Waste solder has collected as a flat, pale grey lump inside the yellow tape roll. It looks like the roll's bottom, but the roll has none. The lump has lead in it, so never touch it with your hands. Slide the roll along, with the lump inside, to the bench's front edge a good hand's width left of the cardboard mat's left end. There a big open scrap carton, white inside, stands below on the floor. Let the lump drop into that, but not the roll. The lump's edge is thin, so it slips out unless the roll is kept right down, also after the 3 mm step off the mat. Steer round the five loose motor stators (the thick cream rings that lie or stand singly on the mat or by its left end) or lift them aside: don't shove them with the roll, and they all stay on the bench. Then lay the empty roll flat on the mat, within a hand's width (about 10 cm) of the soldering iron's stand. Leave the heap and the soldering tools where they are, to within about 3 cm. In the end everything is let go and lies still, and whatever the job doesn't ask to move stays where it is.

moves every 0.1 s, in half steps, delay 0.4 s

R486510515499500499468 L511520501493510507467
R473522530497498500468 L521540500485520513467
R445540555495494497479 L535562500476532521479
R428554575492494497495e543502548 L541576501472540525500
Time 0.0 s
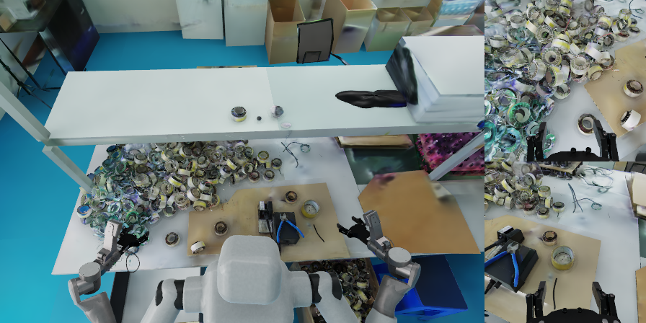C557 R612766346466558574591500542070e605759229 L395767335528557577594499467070e411750214

R410560586492492497500e552504566 L548582500470544527500
R410564586492492497500 L547582498467542527500
R407562589492490497500 L550582498467542527500
R410562589492490497500 L548580500470542527500
R416556583488492495500 L547580498470542527500
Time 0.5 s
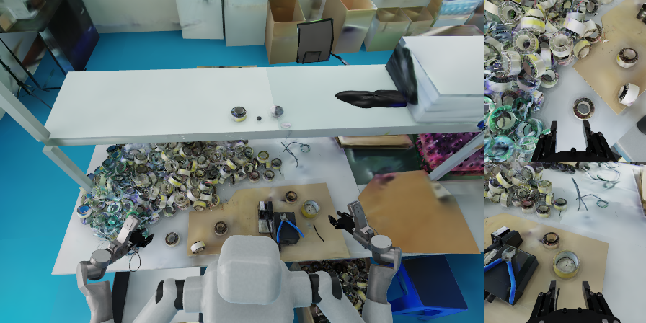C557 R602775358468563571591499542039e611760237 L401780336533574558583507444038e401741219

R425552578485494492500 L547580498469542528500
R437544570471494483500e526486657 L538568498472536523500e453484612
R446542562457496476500e542420691 L531556499478530517500e471490599
R455530567456498469500 L517526504491514508500
R465542566448500463500e499328727 L504508502
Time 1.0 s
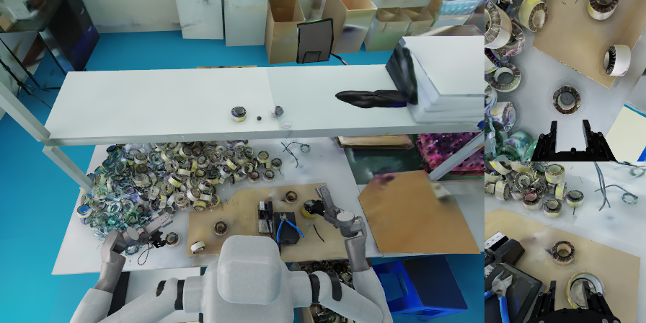C557 R582793380467571562589501547039e621762263 L412801336526593524555506417038e383730238

R481546563447502459500e470316721
R501544567446506455500e439310716
R528526561458508457500e444334671
R555506555474510459500e455360621
R568486552488510465500e472394574
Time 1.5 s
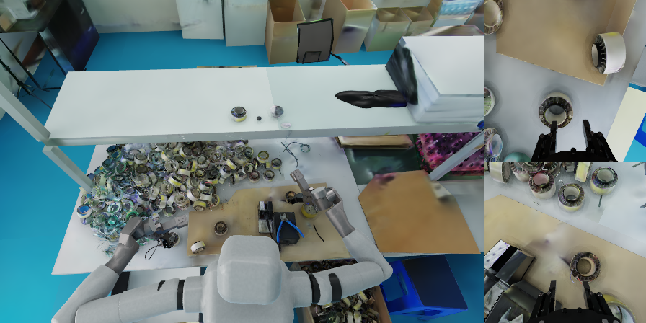C557 R563804390471588537586507551039e625751298 L418810335519598508540500408038e377727255

R550478541500506479500e486440532
R516486518503502495500
hold
hold
hold
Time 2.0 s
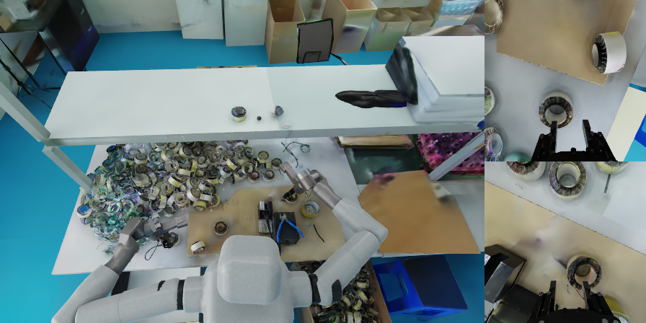C557 R564809397488598517588502548039e618731322 L417810336519598509540500409038e377727255

hold
R499520499 L501518501
R497540497 L501538501
R496560493 L503552497
R493564493e488504514 L502558496
R496556493e488498514 L502550493
R500540497 L500540492
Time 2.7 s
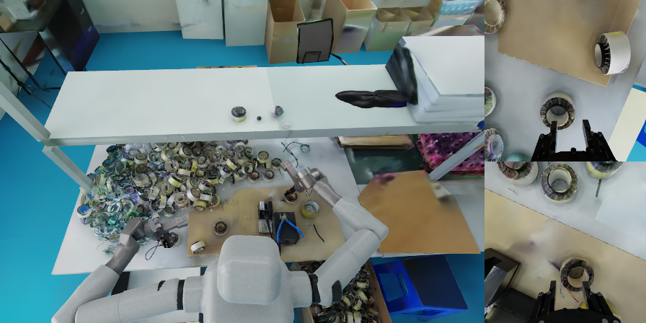C557 R565810398489598519588500548039e618730323 L417812336519598510541501409038e377726256

R499518501500500497461 L500522494497502500462
R499508499499500499461 L500508497497502500462
R500502500500500500475 L501502499499500501476
R500502500500500500484 L501500499500500500484e500508497
R500502500500500500484 L503500497499500499483e502508496
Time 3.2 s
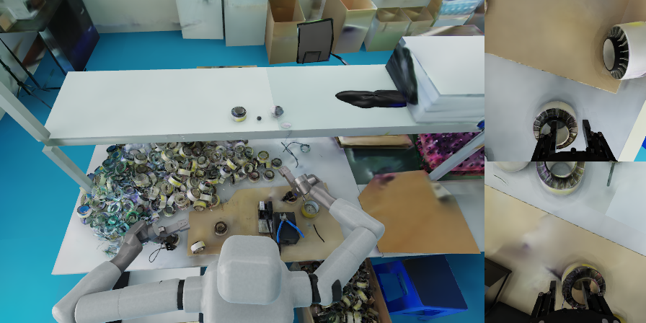C557 R564822397490598519588500548032e616731324 L418823336519598509540501409031e376725260

R500502500500500500484 L503500497499500499483
hold
hold
hold
hold
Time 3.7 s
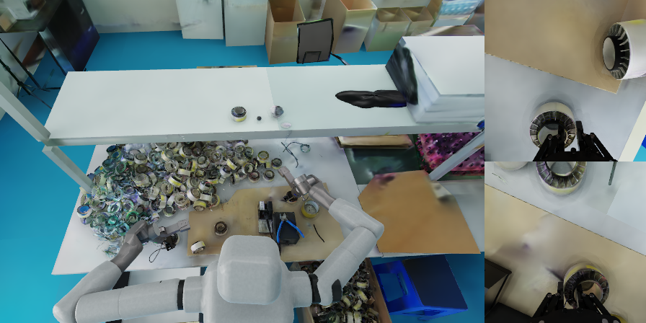C557 R564823397490598518588500548017e616731325 L418823336519598509540500408017e376726261

hold
hold
R503482500 L499484501
R507464502 L496468501
R547460525 L464464532
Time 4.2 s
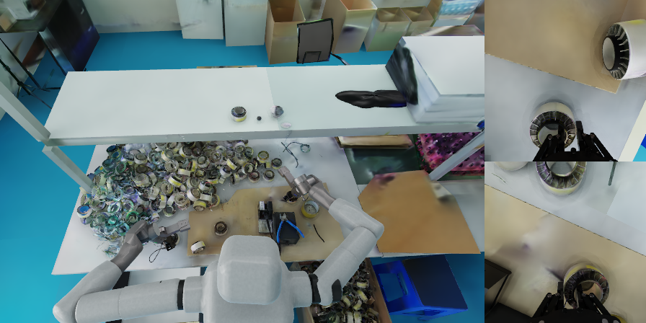C557 R564823397490598519588500548017e616731325 L418823336519598508540500408017e376726261

R581466545 L435470550
R609482553e506466497 L413482562
R608492551e497470505 L412492563
R579508540 L440514544
R544526525 L468532524
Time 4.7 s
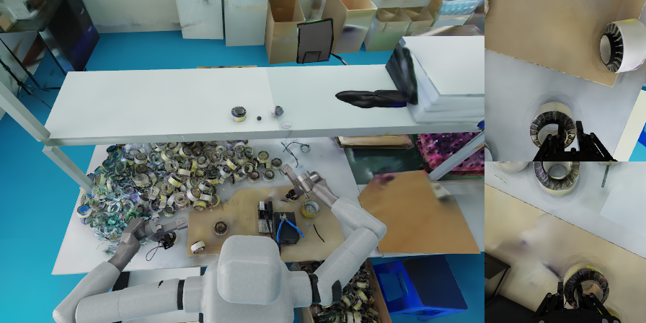C557 R569818399489598518587501549017e617729324 L414819337520598507539498408017e376726260

R514530509 L490534507
R504524502 L494526503
R496510501500498500522 L499512501500500500521
R500500500500500500522 L500500500500500500521
R500500500500500500517 L500500500500500500517
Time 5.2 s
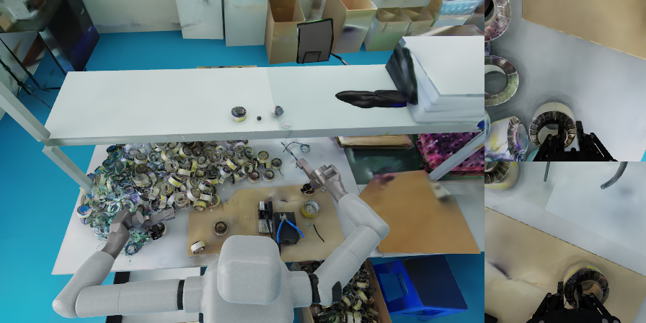C557 R588821408490598518588500548017e616726325 L400821347520598508540500408017e375724267

hold
hold
hold
hold
R501480501 L500482503
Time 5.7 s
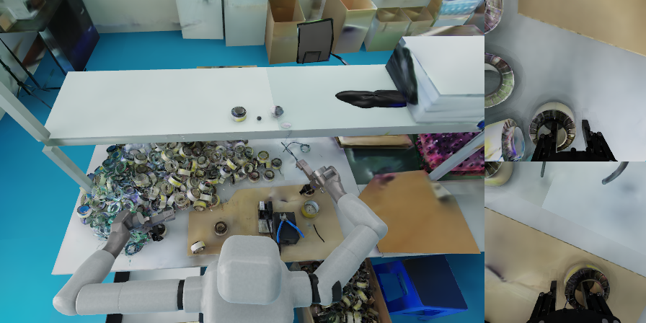C557 R589823408490598518588500548037e616726325 L399824347520598508540499408037e375723268

R501464501 L500468503
R503432497 L505436506
R506408492 L510412505
R528426462511518503489 L535412515506504495500
R549458429519534507489 L557422516510508491500
R562486401518534508492 L552446510509508492500
R555492405518532508500 L536466508506506495500
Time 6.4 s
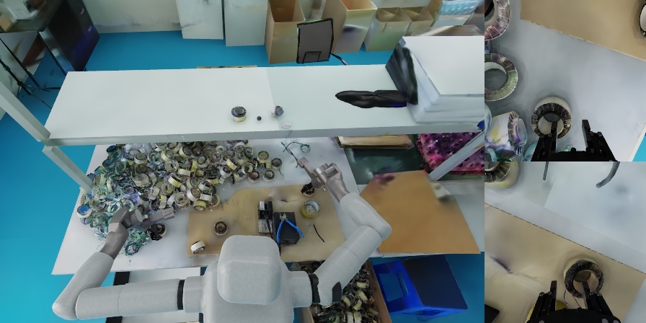C557 R589814407490598517588500548037e619724321 L400815346519598506540498408037e375724265

R539494430511524506500 L517486504
R527498449505516503500 L505494503
R511496479504506502500
R503498492
hold
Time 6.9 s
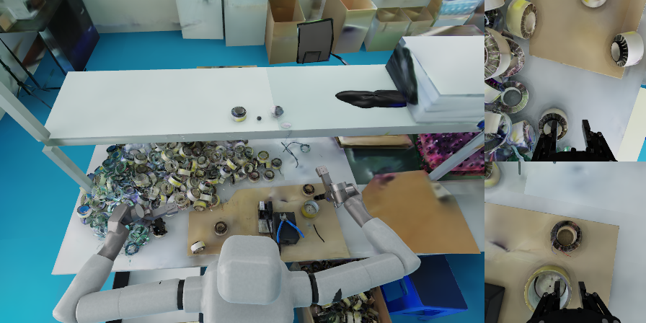C557 R601806390493594535597499523027e633724296 L410801348525596510535500407037e376726262

hold
hold
L500500500e500500500
L499502499499498499500e500504497
L497504497500496497500e500508494
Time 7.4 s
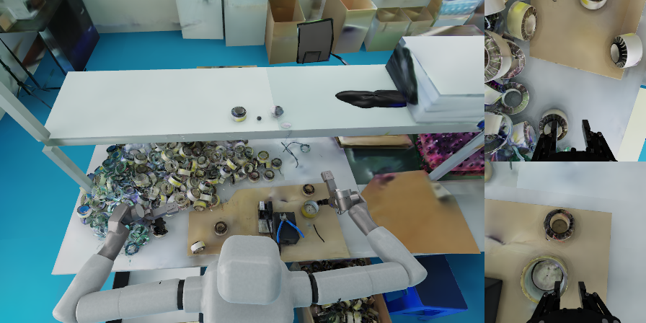C557 R604806385493593537598500519027e635724289 L411800348526596510535501406037e376726262

L495508497500494497500e502512490
L497512497500492497500e502516490
L500514497499490496500e503520492
L504516499500492494500e505526490
L511516501502492493500e505530493
L520518504500492492500e506534495
L529520506499494490500e507540502
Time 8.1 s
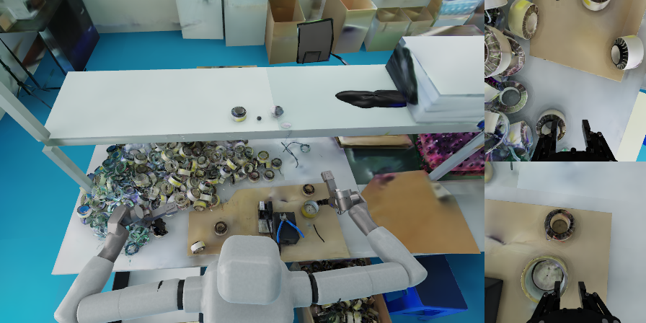C557 R604806385493593537598500519027e635724288 L411802348527596511539499408037e376729260

L539520511501496489500e508544506
L549518515502498487500e508546512
L560516519501500486500e510546520
L568514522502504487500e510546529
L577510525502508487500e512544537
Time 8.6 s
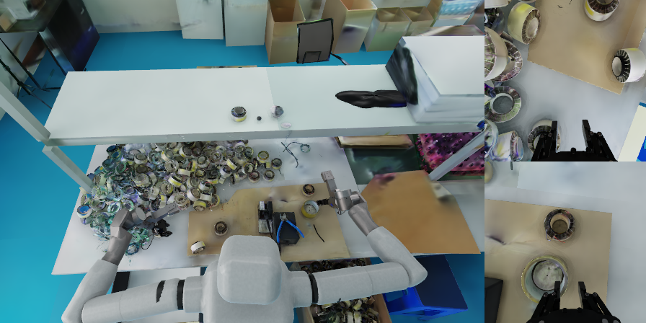C557 R604806385493593537598500519027e635724288 L416806348533593512545496411037e377737260

L585506526502510490500e513542545
L588502526503512492500e514536552
L592496525503516492500e514530557
L589494525504518496500e515524562
L585490523504518499500e516516566
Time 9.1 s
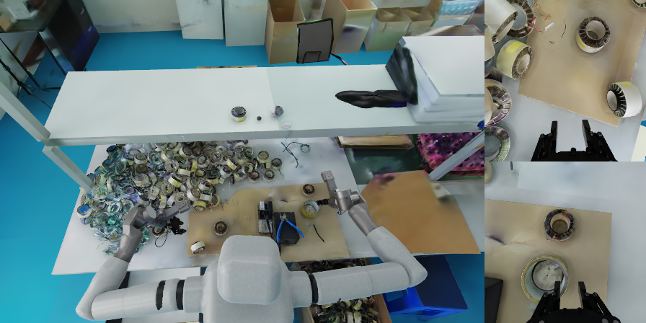C557 R604806385493593537598500519027e635724288 L432810352544589511542491409037e380747266

L582488520506520500500e515510567
L573488518505520503500e516502566
L564488515505520506500e514496563
L555490513505518506500e512490559
L548492508505516509500e513488553
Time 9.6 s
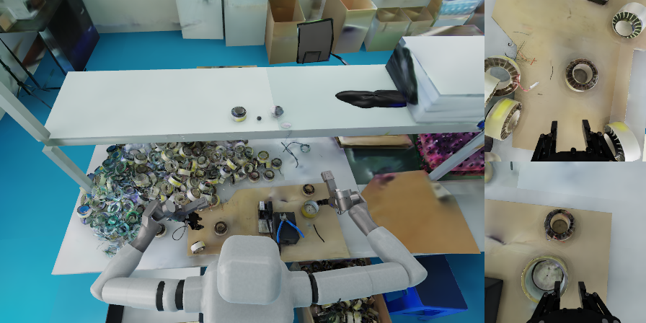C557 R604806385493593537598500519027e635724288 L454809358549587507528492404037e383754281

L536494508505514509500e512486546
L531492504504514507500e511486539
L521494505504510507500e508486530
L515498505504506504500e506490522
L508500503503504503500e504494513
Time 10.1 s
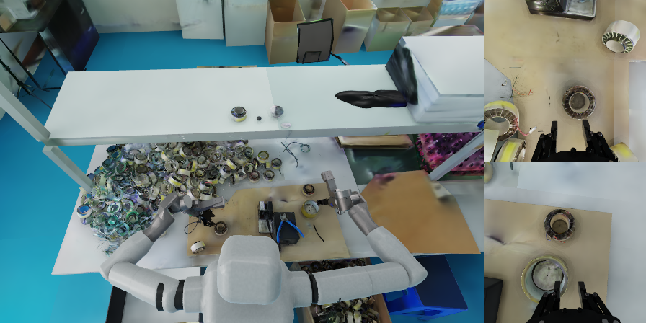C557 R604806385493593537598500519027e635724288 L468807360544590503513497401037e387752295

L504500499e503498506
L503502500
hold
hold
hold
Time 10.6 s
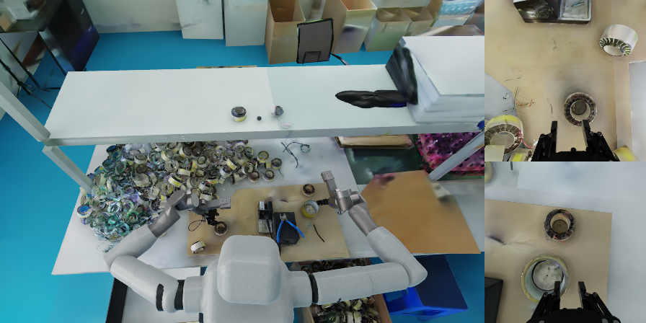C557 R604806385493593537598500519027e635724289 L472806361541591503507500400037e388750301

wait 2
R499520501 L506512500501504513500
R499538501 L513526502499506525500
R497556497 L520538501497508527500
R495562497 L520548504500508527500e536476564
R496554496 L511552501499506517500e520478541
R499544496 L501548501500504506500
R501524499 L496542501
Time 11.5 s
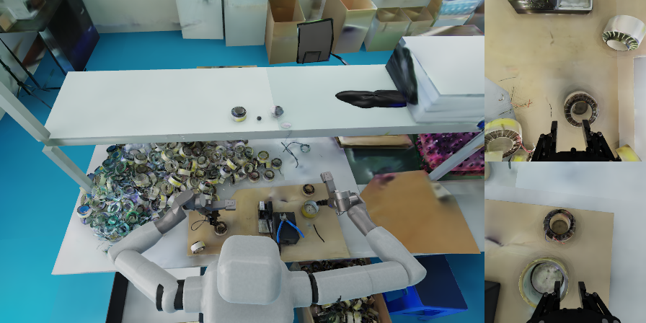C557 R603810386493592538598500519027e634724290 L473810361530595501504500400037e392750307

R500512497 L499536496
L500518497500500500463e500494503
L500506497500500500463e498488504
L497498503501500501477
L499498501500500500483
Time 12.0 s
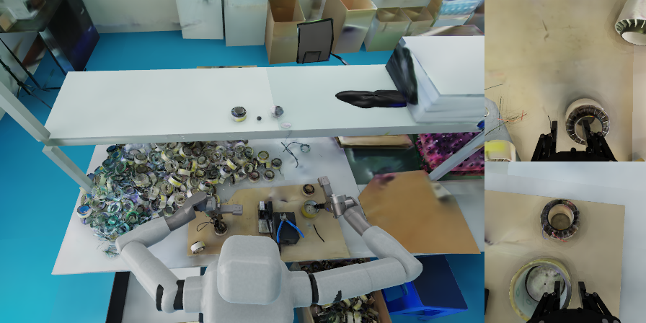C557 R603819386493593537598500519027e634725293 L475821362521598500501500400037e396748314

L500498500500500500483
L500498500500500500483
hold
hold
hold
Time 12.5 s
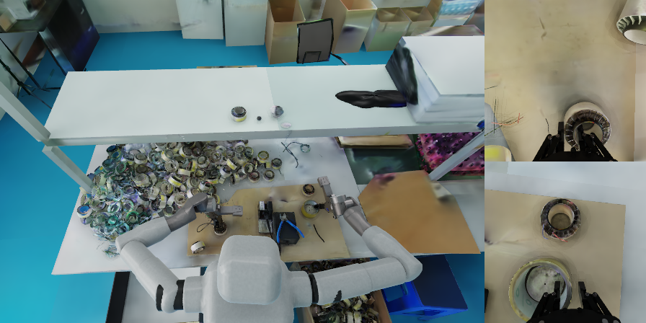C557 R603819386493593537598500519027e634725293 L475823362520598500501500400017e396748314

hold
R500500500500500500495
R500500500500500500495
R500500500500500500495
R500500500500500500495
R500500500500500500495
R500500500500500500495
R500500500500500500495
R500500500500500500495
R500500500500500500495
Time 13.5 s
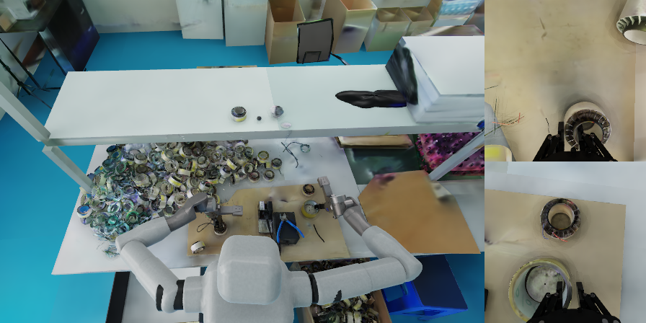C557 R603820386493593537598500519019e634725293 L475823362520598500501500400017e396748314

R500500500500500500495
R500500500500500500495
R500500500500500500495
R500500500500500500495
R500500500500500500495
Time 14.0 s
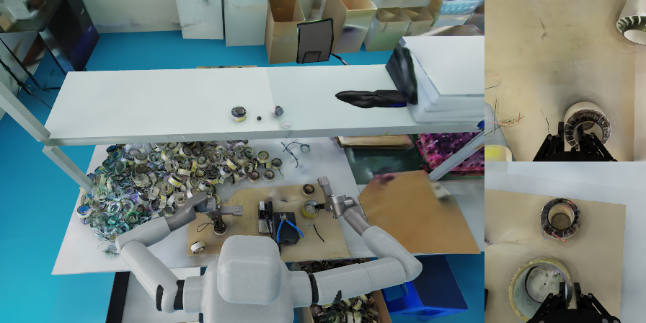C557 R603820386493593537598500519012e634725293 L475823362520598500501500400017e396748314

R500500500500500500495
R500500500500500500508
hold
hold
hold
R487500506 L504480496
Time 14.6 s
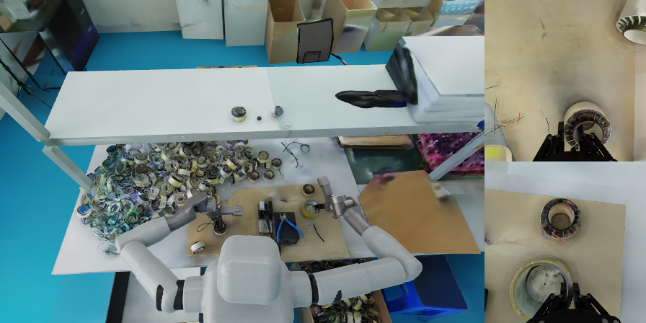C557 R603820386493593537598500519009e634725293 L475823362520598500501500400017e396747314

R475500514 L509460492
R458500522 L539462462
R449500527500496500500 L566476433
R442500528 L566506433e519516512
R442500528 L546530453e517522507
R442500528500496500500 L515536478
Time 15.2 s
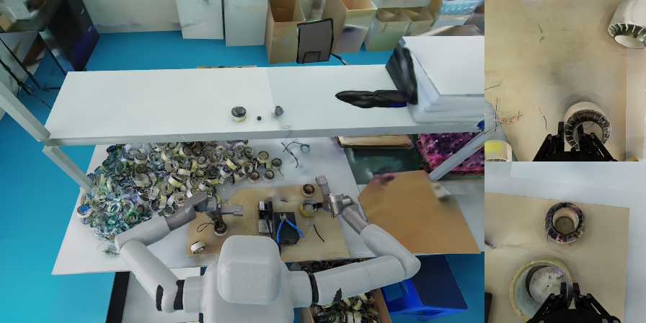C557 R600820388493593537598500518009e633726296 L476818359520598500502499400017e396746315

R442500528 L508528488
R443500527e480522537 L503516500501500499521
R443500527501496501500e478524536 L501506501500500500521
R442502525 L501502501500500500517
R443500527
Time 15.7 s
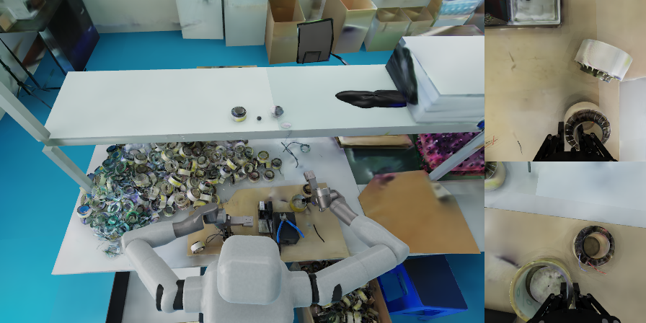C557 R586820395493593537598499521009e628728306 L487821348520598500501500400017e400750316

R441500524499496501500
R439500522
R441500521 L501480501
R438500521500496500500e467524532 L501458501
R438500518500494500500e467526529 L491430508500502497500
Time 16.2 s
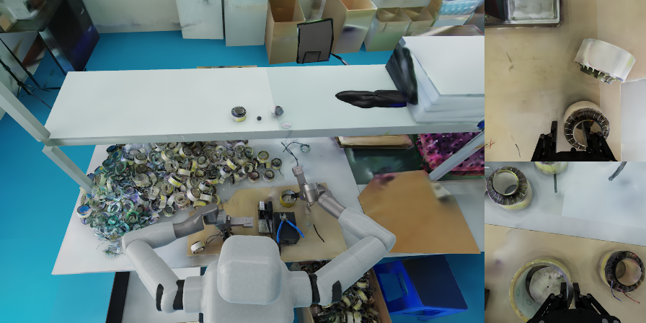C557 R573820401492593537597500523009e622732316 L487823348521598500501500400037e400751316

R438500518500494500500 L478416512502504496500
R438500515500490500500 L450432529502514487500e444426470
R437500514500486500500 L429456534501524480500e432430443
R438500512499486501500 L420476540504516486500
R437500511499486501500 L438484526499512490500
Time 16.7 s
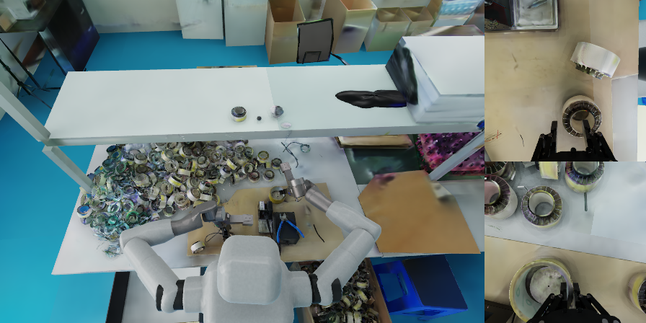C557 R558820407491593536597499526009e614736325 L486813348521598498500498400037e398746316

R439500507500486500500 L467492511497506494488
R436500504500484500500e466514519 L485498508500498500488
R438500500500484500500e468514518 L500498500500500500493e497480503
R436500498500486503500 Le498478504
R437500492499486501500 L497498503
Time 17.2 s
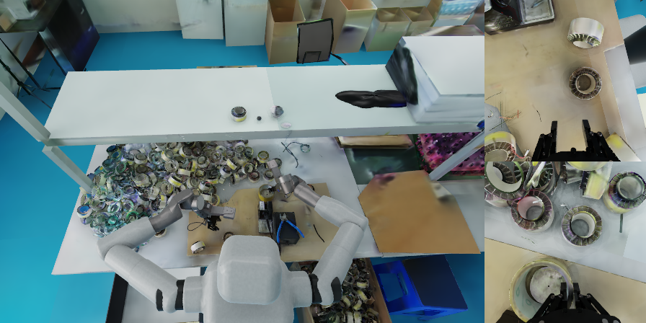C557 R543820410486593535593500537009e605737332 L472805354533594494483500401035e387734307

R440500487500486500500
R440500476500484500500
R444500467500480500500
R450500459500480500500
R456500454499480499500 Le499480501
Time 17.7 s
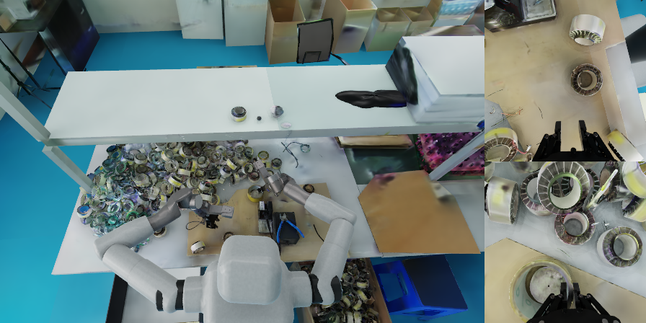C557 R527820410482593533587500549009e598739337 L472804355534594494483500401026e386732307

R459500451499480499500 Le499480501
R457500450499480501500 L496500501
R460502450499480501500
R463502447500480500500
R470502454499482499500
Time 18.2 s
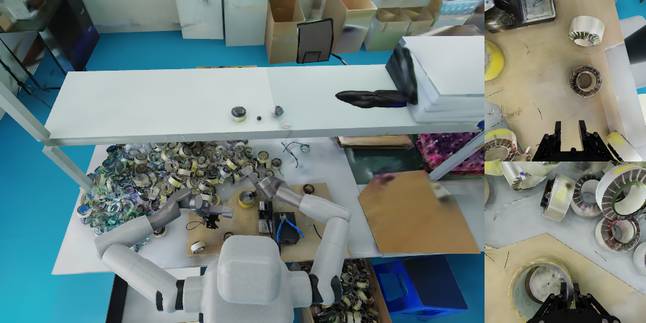C557 R515820401477593530578499562009e594740338 L472804354534594494484500401026e386730307

R477502462497486500500
R490502480500494500500
R496500490e498488504 Le500488503
Re498488504 Le500488503
hold
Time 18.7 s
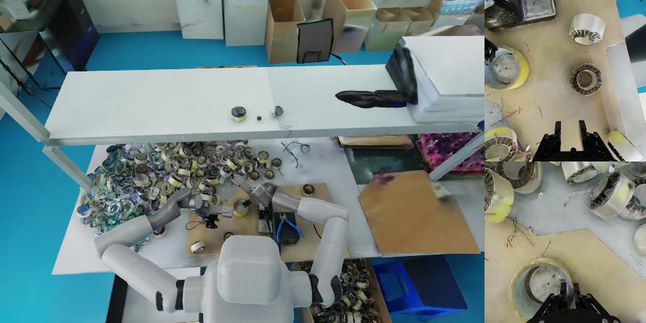C557 R506820390472593526568500574009e594740339 L471804354534594494484500401026e386729307

hold
hold
R501500499499498499517
R501500499499498499517
R500500503500500500512
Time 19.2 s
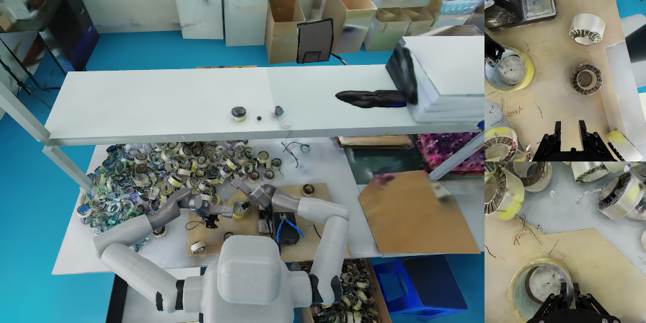C557 R505820388472592526566500575009e593738339 L471804354534594494484500401026e386728307

hold
hold
hold
hold
R500478500
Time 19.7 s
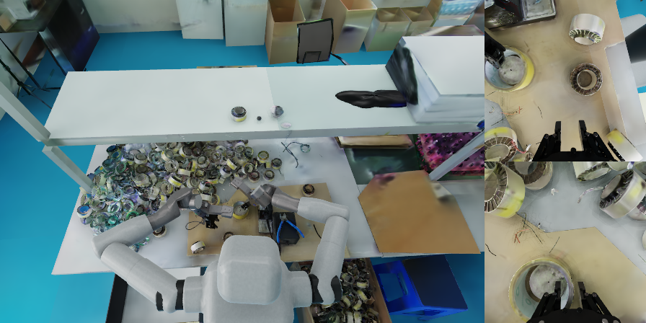C557 R505821388472593525566500575025e593738339 L471804354534594494484500401026e386728308

R500456500
R501420504 L513502515500502500500
R505398506 L527502530500504500500
R550416511507510505500 L552502558500510497500
R597446512512518508500 L572502580500514497500
R633476507510524508540 L584502594499514499500
R636482504511524509540 L585504598499514499500e606490588
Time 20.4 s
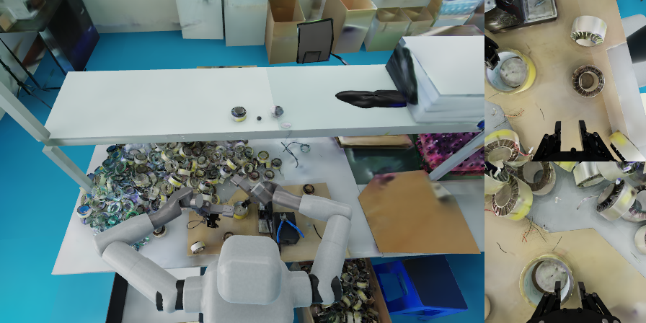C557 R505810387473593523566500575025e596734338 L473804356534594494483500402026e389728311

R640488503511524509532 L583504598500512497500e609486577
R640492500510524508514 L574506595501512499500
R637492500510524508505 L556504571500510500500
R633492501510522508500 L538504549
R603494498505518506500 L516504524
